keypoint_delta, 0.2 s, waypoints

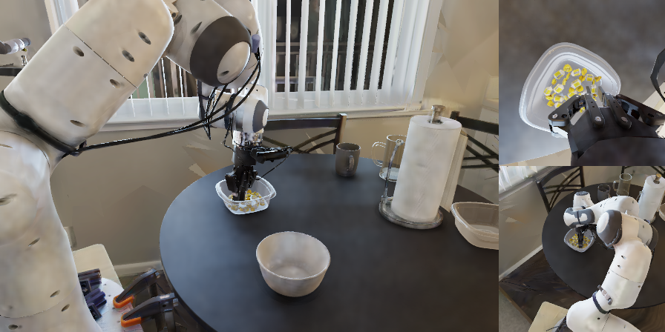R -33 504 921, -14 98 -16, -58 -22 -78, 24. Camera 541, 0 39 92, 100 0 0

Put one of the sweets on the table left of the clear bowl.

R498500495503500498506503506
